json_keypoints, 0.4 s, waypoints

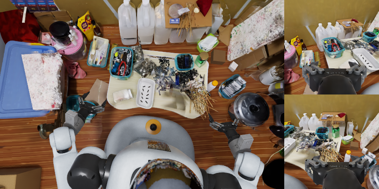R 301 -322 167, 78 23 -58, 27 -96 -2, 102. L 306 316 170, 80 -24 -55, -27 -96 2, 102. Camera 112 54 1128, 23 3 -97, 13 -99 0
{"right": {"points": [207.5, -349.7, 236.8, 285.2, -263.3, 168.9, 317.6, -380.7, 166.0]}, "left": {"points": [209.9, 344.3, 236.3, 289.0, 257.0, 171.2, 322.1, 374.2, 168.3]}}

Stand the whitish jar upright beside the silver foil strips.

{"left": {"points": [223.7, 343.2, 238.7, 294.7, 255.2, 170.7, 334.6, 357.3, 168.7]}}
